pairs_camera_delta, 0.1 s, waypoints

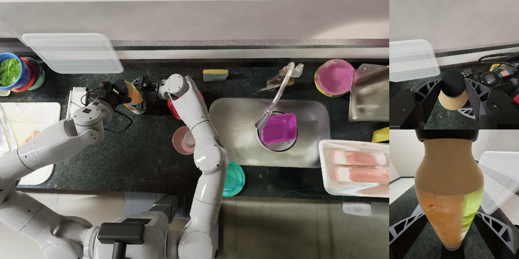R -278 -150 1032, -90 7 43, 1 -98 18, 83. L -294 -173 912, 11 -63 77, 99 15 -2, 49. Camera 1173, -1 -17 -98

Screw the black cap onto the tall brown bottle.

R: position x=-1 y=+0 z=+0 rotation rx=-0.1 ry=+0.1 rz=-0.3 grip=-14 | L: position x=-2 y=+2 z=+2 rotation rx=-0.4 ry=+1.1 rz=+5.2 grip=-13
